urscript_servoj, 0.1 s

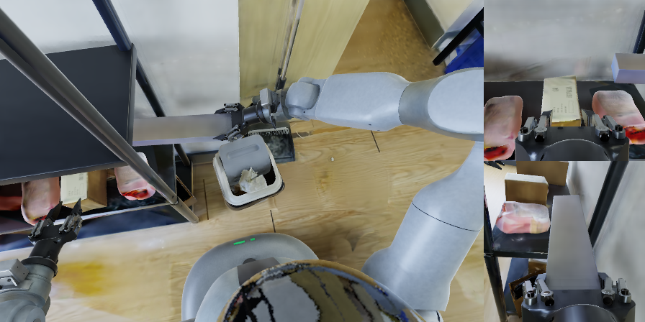R joints -106 -69 52 99 101 21 -27, 517 48 545, 19 81 -55, 98 -11 17, 67. L joints 154 -52 -121 -140 -89 26 3, 343 440 588, 86 -1 -51, -1 -100 0, 45. Camera 122 32 1252, 36 -7 -93, -19 -98 0
servoj([-1.8511, -1.2054, 0.9046, 1.7241, 1.7686, 0.3638, -0.4732]) # right
rq_move(77) # right
servoj([2.6887, -0.9116, -2.1086, -2.4365, -1.5507, 0.4595, 0.0494]) # left
rq_move(136) # left

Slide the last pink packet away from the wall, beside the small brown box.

servoj([-1.8664, -1.2854, 0.9552, 1.7180, 1.7911, 0.3371, -0.4064]) # right
rq_move(184) # right
rq_move(137) # left
